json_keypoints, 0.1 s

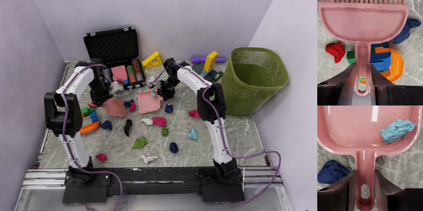R 422 -54 50, -6 49 -87, 99 12 0, 26. L 347 281 109, 0 -13 -99, -96 -29 4, 21. Camera -180 9 947, 52 -3 -85, -2 -100 3
{"right": {"points": [429.2, -112.3, 154.5, 399.5, -56.5, 49.9, 445.4, -51.1, 50.0]}, "left": {"points": [347.2, 296.8, 228.0, 327.2, 274.8, 109.9, 366.7, 287.0, 108.2]}}

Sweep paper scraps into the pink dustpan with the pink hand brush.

{"right": {"points": [429.1, -112.3, 154.6, 412.4, -55.0, 50.0, 432.3, -52.7, 50.0]}, "left": {"points": [368.0, 256.5, 232.0, 361.0, 235.9, 113.5, 380.2, 241.2, 113.1]}}
